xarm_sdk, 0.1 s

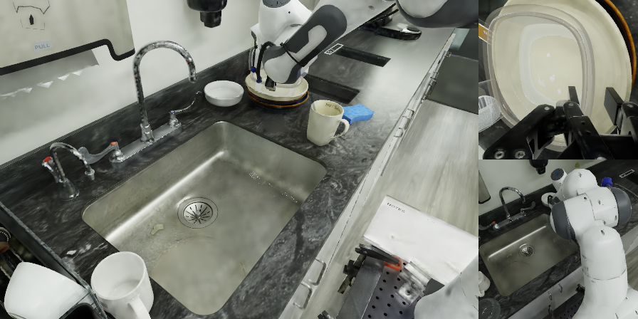R 661 -374 98, 21 -48 -85, -31 80 -52, 33. Camera 205 449 542, 44 -63 -64, -80 -60 5
arm.set_servo_cartesian([661.1, -374.1, 98.0, -148.5, 1.1, -158.3])
arm.set_gripper_position(319)

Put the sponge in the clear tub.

arm.set_servo_cartesian([620.8, -374.1, 117.3, -152.2, -2.3, -153.9])
arm.set_gripper_position(328)
